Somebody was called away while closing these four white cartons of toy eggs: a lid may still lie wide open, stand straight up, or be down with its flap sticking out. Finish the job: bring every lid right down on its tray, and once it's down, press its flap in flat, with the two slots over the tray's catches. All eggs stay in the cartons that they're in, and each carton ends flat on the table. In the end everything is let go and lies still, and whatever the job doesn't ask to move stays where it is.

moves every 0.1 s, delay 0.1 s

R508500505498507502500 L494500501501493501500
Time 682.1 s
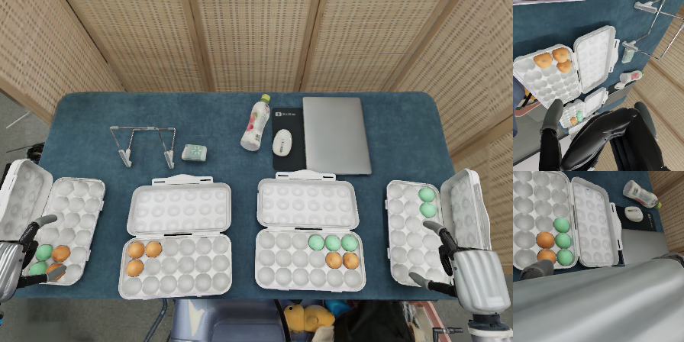C568 R588650267450570551517450585100e615586193 L395653271560566545492449586098e374588197

R515499510496515503500 L487500503501486501500
R519499512496518503500 L486499503501484499500
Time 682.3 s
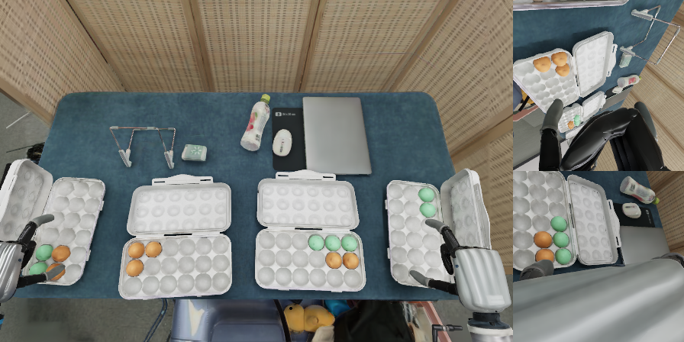C568 R590650268453570553524452584100e615586193 L392654271555567549487448585098e375588197

R520500512496518504500 L486499503502484500500
R520500512496518505500 L486500503502484500500
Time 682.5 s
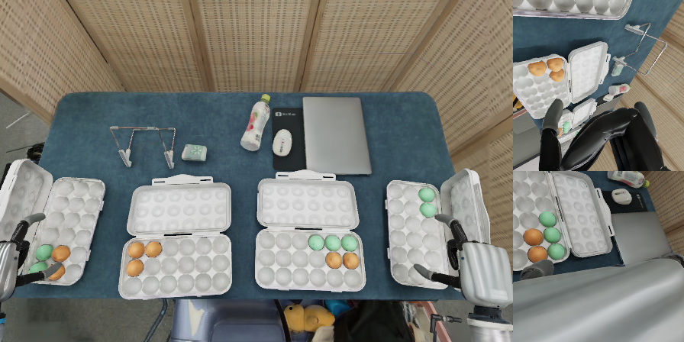C568 R594650271459571557535455582100e615585193 L389654272548567556478447582098e375590195

R518499512496517505500 L487500503502483499500
R518499512496517505500 L487499503502483499500
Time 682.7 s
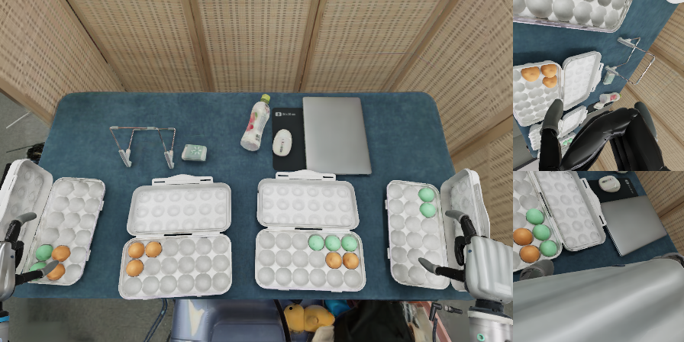C568 R598650273464572560547458578100e615586194 L386654272540567562469446578098e375593194

R518499512496518504500 L487499504502484499500
R519499512496518504492 L487500504502484500493
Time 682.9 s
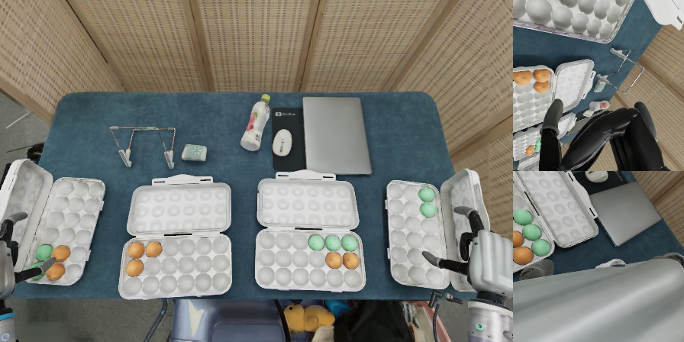C568 R602650276470573562557462573100e615586195 L383654273532567567460445574098e375597193

R519499511497518505492 L487500504503484500493
R519499510497518505487 L488500505503484499487
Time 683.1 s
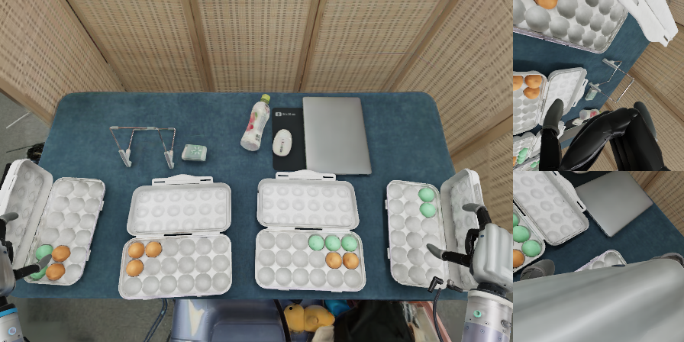C568 R606649278477574563567466566096e615588199 L379654273523566571453444568095e376602194

R519499510496517505490 L487500505502484500490
R519498510496517504486 L488500505503484500486
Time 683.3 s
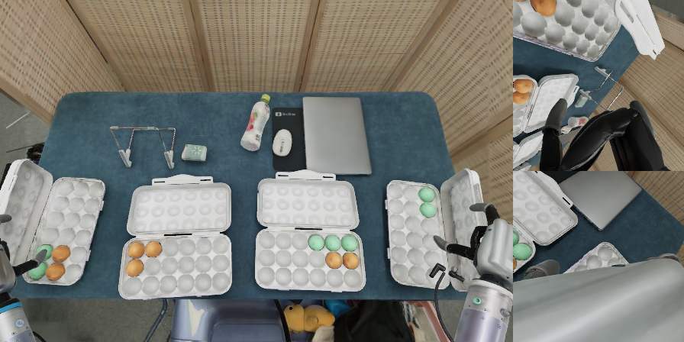C568 R611649280482575563576470557085e615590202 L376654274513566574446442561085e378607195

R519498510496518504490 L488501505503484500489
R520499509496518504488 L487501505502484500486
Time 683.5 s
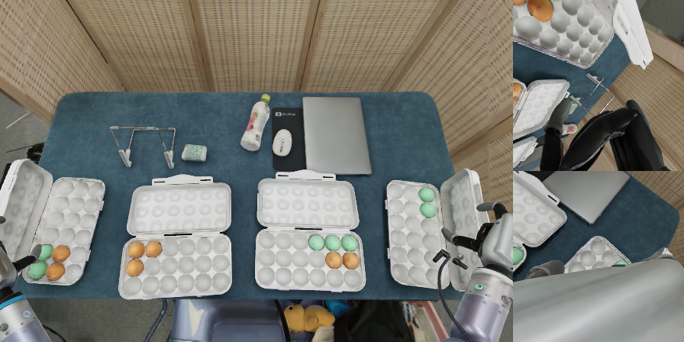C568 R615649282488577563583473548075e614590207 L373654275504565576439441553075e380612197

R521499508496518504491 L487501505503484500491e516529505
R521500507497518504491 L487501506503484500492e519531504
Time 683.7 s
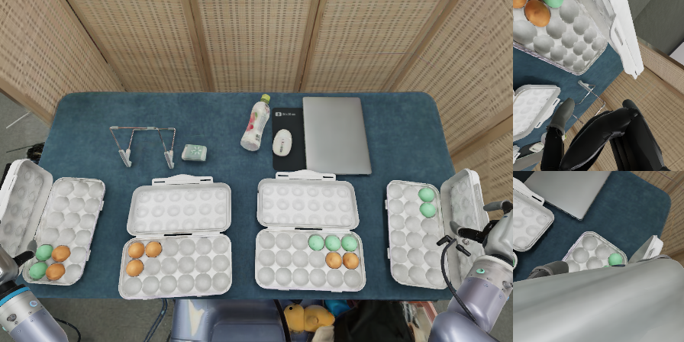C568 R619649284494579561590477538065e613591212 L370654276494564577434440545065e382618199

R520499506497518504495 L486503505502483500494
R520500503496518504500 L487503506502483501500
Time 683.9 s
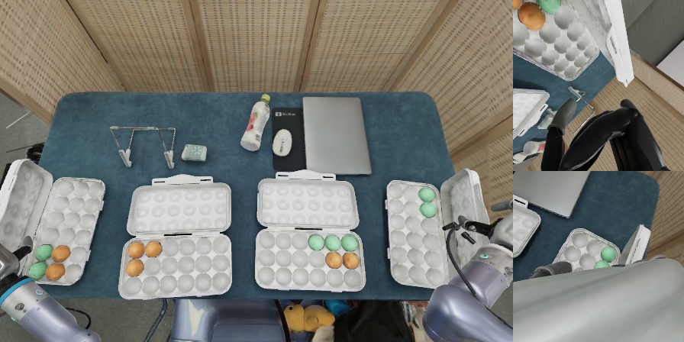C568 R624649285500580560594480526059e612592217 L367654277485563576430439536059e386623200

R520500501496517504500 L487503506503484501500
R517501494496516504500 L488504507502485500500e524524513
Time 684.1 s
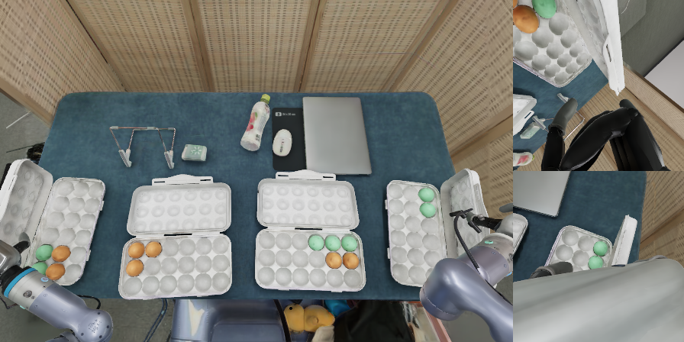C568 R628649286506582557598483514058e610592221 L364655278475561575427437527058e390628205

R512502490497515504500 L489504506501487501500e524522509
R508502491498511503500 L493504505502491500500
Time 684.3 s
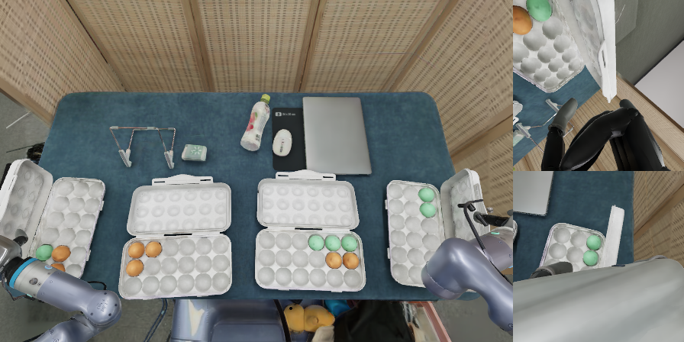C568 R632649284510584554599486504058e609592223 L361655279466561572425437518058e394632207

R503504493498507502500 L495504505501493500500
R500506493498506501500 L495503505501495500500
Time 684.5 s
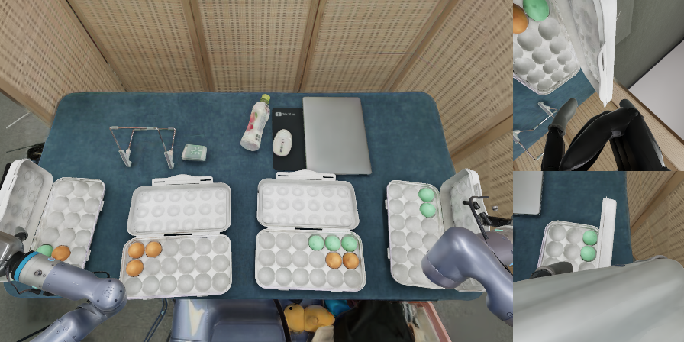C568 R633650283512585552599488497058e608593225 L360656280462560571424436513058e397635210

R498506494499505501500e496498508 L496503504501496500500e510507504
R499505495500504501500e497495507 L495503503500496500500e510507503
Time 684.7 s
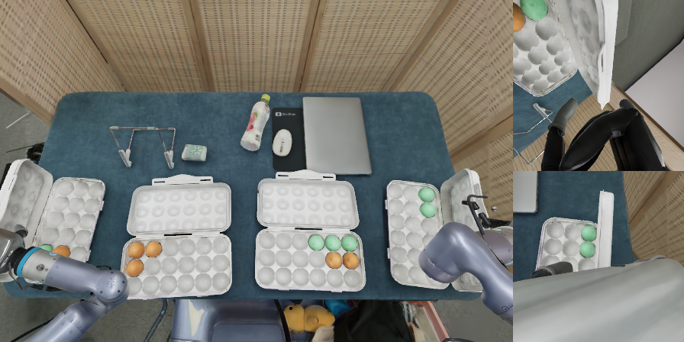C568 R633651281513585551599489493058e607593226 L359656281459559570424436510058e399636212

R500504495498503500500 L496504504500497500500
R500505495498503500500 L496503504500497500500
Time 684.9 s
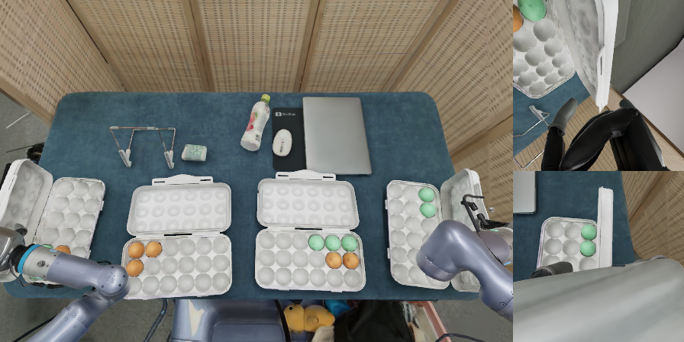C568 R633652280514586550599489490058e607593227 L358657281457559569424436508058e401637212

R499505495499503500500 L497503504500497500500
R500502497 L499501503
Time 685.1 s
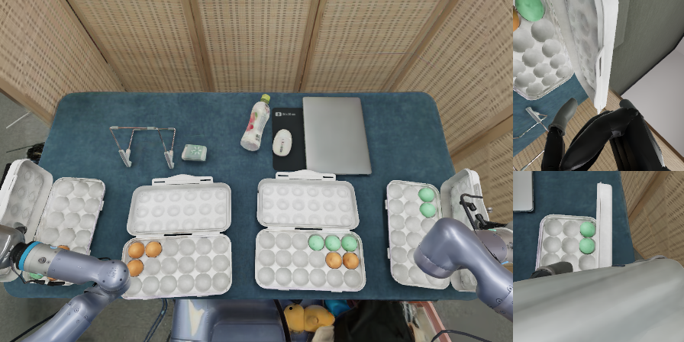C568 R632653280515586549599489489058e606593228 L357657282456559568424436506058e402637214

Re499495503
Re500495502
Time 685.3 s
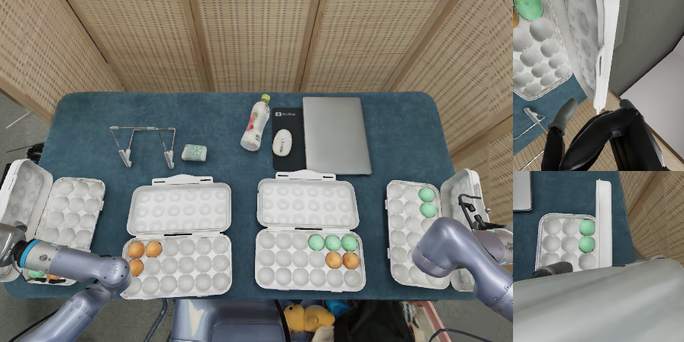C568 R632653279516586549599489487058e606593228 L357657283455559567424436505058e402637215

hold
hold
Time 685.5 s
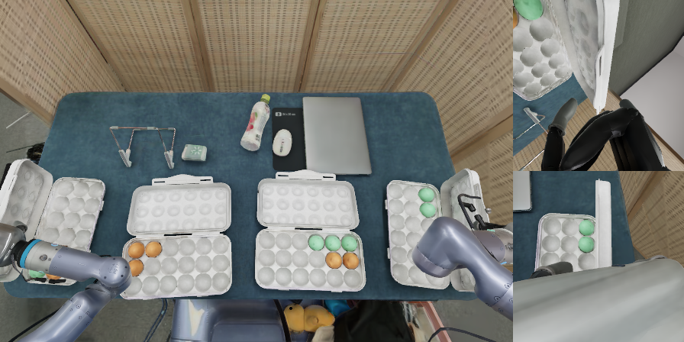C568 R632653279516586548599489488058e606593229 L357657283455559567424436505058e403637215

hold
hold
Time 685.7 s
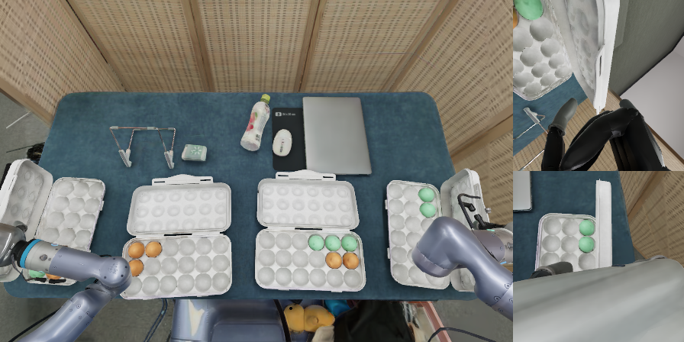C568 R632653279516586548599489488057e606593229 L357657283455559567424436505058e403637215

hold
R502508504 L496506506
R503516509 L491512513
R501519511500499501495 L491514515500500500493
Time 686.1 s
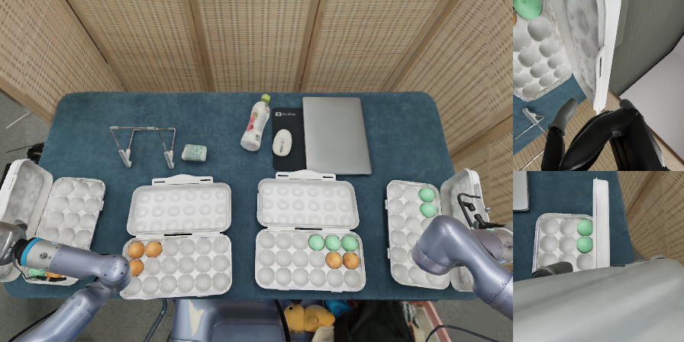C568 R633655280516586548598489487057e606594229 L355659284455559568423436505058e403637216

R501516510500500501495 L492512514500500500493
R501510507500500500485 L495507508499500500481
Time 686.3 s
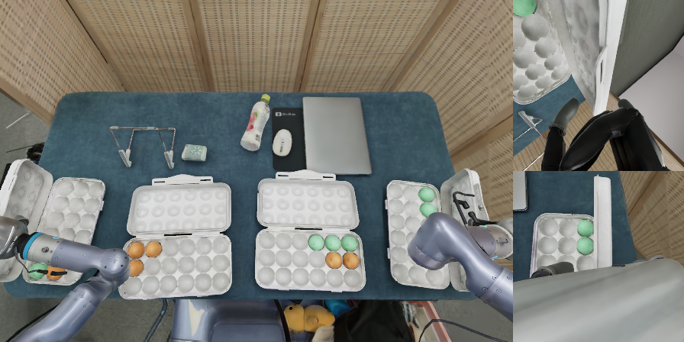C568 R634659282516586548599490487054e605596230 L353662287455558568423436505053e405637218

R500506505500499500487 L498502503499500500484
R500502502500499500481e499495504 L499500501500500500479
